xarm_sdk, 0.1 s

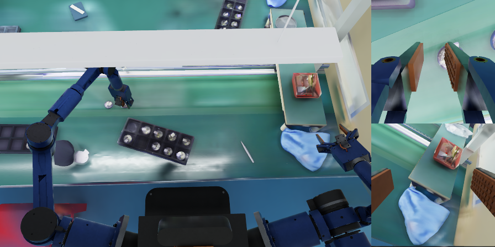R 324 -506 358, 80 3 -60, 30 -89 35, 75. L 593 295 57, 0 0 -100, 35 94 0, 23. Camera -14 21 1295, 38 -1 -93, -2 -100 0
right.set_servo_cartesian([324.5, -506.2, 357.9, 149.5, -45.6, 41.5])
right.set_gripper_position(850)
left.set_servo_cartesian([593.5, 295.3, 56.6, 180.0, -0.2, 159.8])
left.set_gripper_position(260)

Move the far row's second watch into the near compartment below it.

right.set_servo_cartesian([324.5, -506.0, 358.1, 149.4, -45.7, 41.6])
left.set_servo_cartesian([570.1, 271.0, 56.7, 180.1, -0.5, 143.4])
left.set_gripper_position(280)
